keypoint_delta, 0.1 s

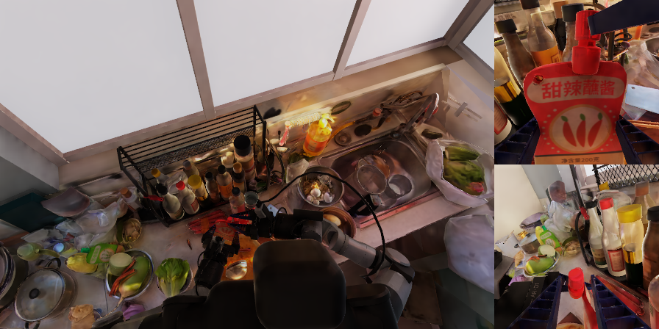R -72 958 273, -98 12 18, 21 32 92, 35. L -96 1051 272, 27 22 94, 95 9 -30, 80. Camera 1202, -1 89 46, 100 2 0

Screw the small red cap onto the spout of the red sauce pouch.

R500499500499499495501502504 L500500500461496512538503488
